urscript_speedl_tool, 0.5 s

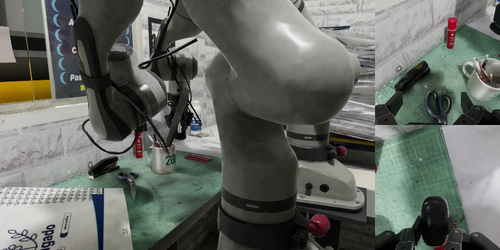R -34 283 1180, -1 100 1, 74 0 67, 39. L -203 218 887, -14 70 70, 98 0 19, 87. Camera 372, 0 20 98, 100 0 0

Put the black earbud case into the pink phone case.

speedl(in_tool([-0.113, 0.054, -0.012, 0.04, -0.20, -0.13]), a=5) # right
rq_move(254) # right
speedl(in_tool([0.000, 0.000, 0.000, 0.00, 0.00, 0.00]), a=5) # left
rq_move(1) # left
